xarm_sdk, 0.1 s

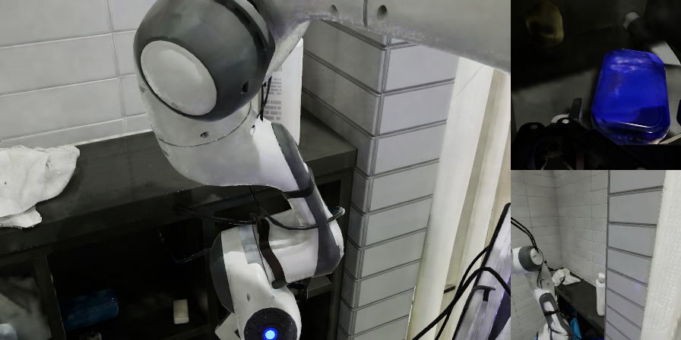R 457 -283 29, 45 -74 -51, -85 -52 1, 88. Camera 73 412 738, 43 -75 -51, -87 -50 0
arm.set_servo_cartesian([457.1, -282.6, 29.1, 179.2, -59.6, -57.9])
arm.set_gripper_position(850)

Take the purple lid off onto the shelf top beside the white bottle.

arm.set_servo_cartesian([457.3, -282.6, 29.4, 179.1, -59.6, -57.8])
arm.set_gripper_position(811)
